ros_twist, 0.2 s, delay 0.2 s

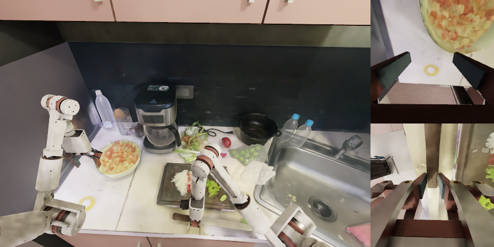R 345 -37 186, 0 -1 -100, 99 -14 0, 23. L 517 412 271, 0 2 -100, 1 -100 -2, 78. Base. Camera 112 1 843, 77 0 -64, 1 -100 0

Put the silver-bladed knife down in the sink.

right_twist: {linear: {x: 0.045, y: -0.135, z: 0.122}, angular: {x: 0.38, y: -0.24, z: -0.51}}
right_gripper: {position: 0.010}
left_twist: {linear: {x: 0.000, y: 0.000, z: 0.000}, angular: {x: 0.00, y: 0.00, z: 0.00}}
left_gripper: {position: 0.078}
cmd_vel: {linear: {x: 0.000, y: 0.000}, angular: {z: 0.00}}
